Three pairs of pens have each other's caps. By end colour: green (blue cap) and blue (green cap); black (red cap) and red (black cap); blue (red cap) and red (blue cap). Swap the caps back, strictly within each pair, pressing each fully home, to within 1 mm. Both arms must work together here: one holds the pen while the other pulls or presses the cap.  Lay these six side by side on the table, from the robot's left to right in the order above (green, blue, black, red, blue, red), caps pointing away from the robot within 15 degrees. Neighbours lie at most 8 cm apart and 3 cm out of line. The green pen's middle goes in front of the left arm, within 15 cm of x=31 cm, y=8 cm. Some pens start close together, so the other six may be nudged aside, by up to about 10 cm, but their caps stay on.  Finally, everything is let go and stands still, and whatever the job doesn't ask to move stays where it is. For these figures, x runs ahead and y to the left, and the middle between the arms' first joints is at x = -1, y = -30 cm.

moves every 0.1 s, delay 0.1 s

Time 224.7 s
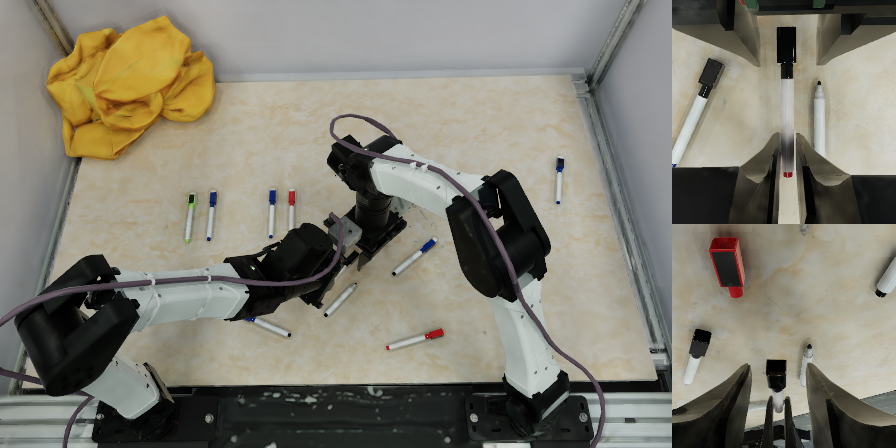C561 R501735361495599492573498432038 L490733349547572551573500432008

hold
hold
R501501501500500500462
R501501501500500500462
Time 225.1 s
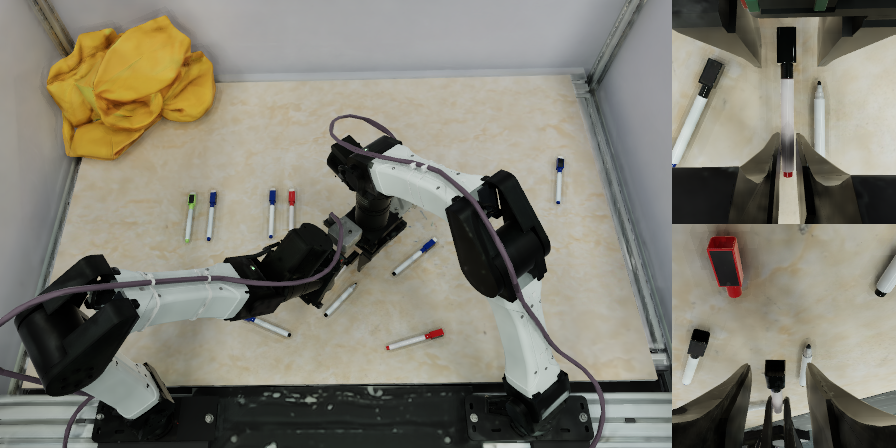C561 R501736361495599492573498432032 L490733349547572551573500432008

R501501501500500500475
R501501500500499500489
R501501500500499500489
R501501500500499500489
R506500506501500499490 L497502498499500503493
R510499511503501497490 L494503496497500505493
R514498516504502496490 L491505494495499507493
R517498521506504495490 L489506491493498509493
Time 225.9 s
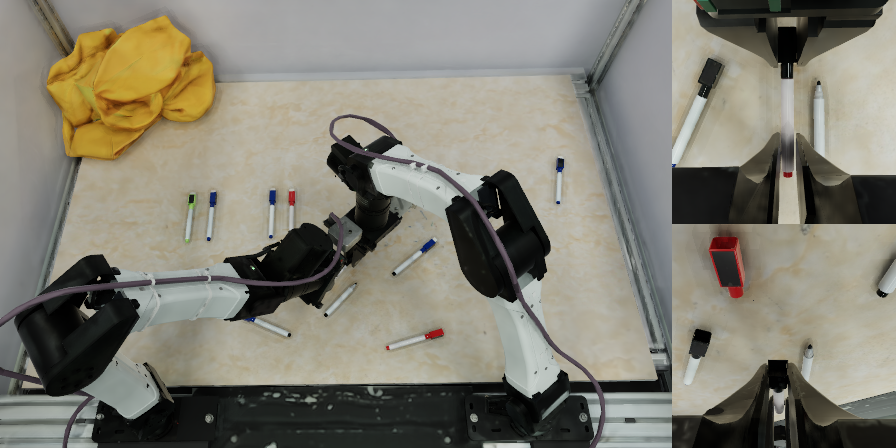C561 R501736361494600492573499432012 L491733349547572550573500432008

R520497525507505495490 L487508490493497510493
R522497529508507494490 L485509489492496510493
R525497531508506493490 L484511488492498511493
R527499532508506492490 L483513487492500511493
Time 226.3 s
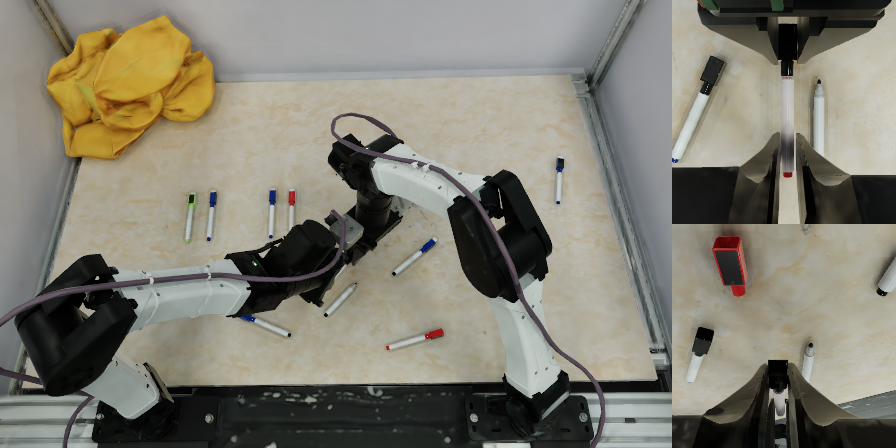C561 R501735361493599492573499431012 L490732349545574550574500433008

R526500531508503492490 L484514487492503511493
R520499526507499494490 L485514487493505510493
R506497515505494497490 L493507493496506505493
R499497508503492499490 L498504495497508503493
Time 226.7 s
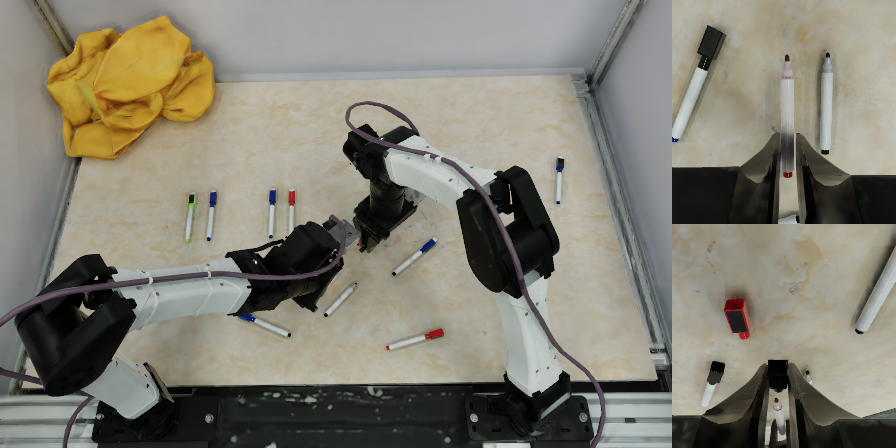C561 R509735368500600498569499428012 L486734346539580545573503432008

R498498507502495499490 L500503496498506502493
R497498506502498500490 L500503497498503501493
R510499505499498502490 L502500499501501498493
R523500505496498504490 L504498500503499494493
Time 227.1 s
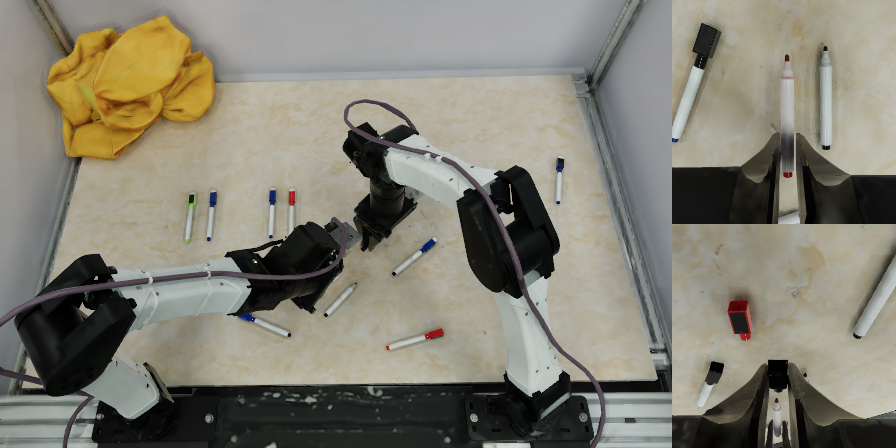C561 R509735369500600499572499430012 L486735346539581544571503430008

R532504503494498505490 L506495501506498491493
R538508500492499506490 L507493502508497488493
R525512497494498506490 L507493504507497490493
R509514497497497506490 L507494504505498493493
